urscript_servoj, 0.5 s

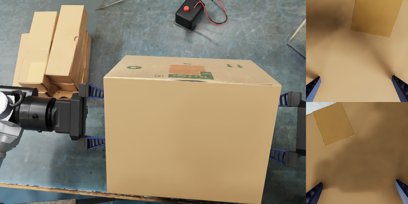R joints -25 -71 -5 -100 -131 78 7, 363 -183 196, 17 86 -48, -94 -2 -35, 103. L joints -25 66 -10 -84 155 82 25, 357 173 198, 3 -100 -6, 88 0 47, 103. Camera 140 5 880, 36 10 -93, 9 -99 -7
servoj([-0.4368, -1.2345, -0.0913, -1.7395, -2.2808, 1.3659, 0.1281]) # right
rq_move(1) # right
servoj([-0.4422, 1.1562, -0.1717, -1.4689, 2.7020, 1.4309, 0.4405]) # left
rq_move(0) # left

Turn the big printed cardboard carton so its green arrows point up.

servoj([-0.5739, -1.1497, 0.0852, -1.5203, -2.4111, 1.5083, 0.2571]) # right
rq_move(0) # right
servoj([-0.4774, 1.2472, -0.2702, -1.5102, 2.7254, 1.3827, 0.1441]) # left
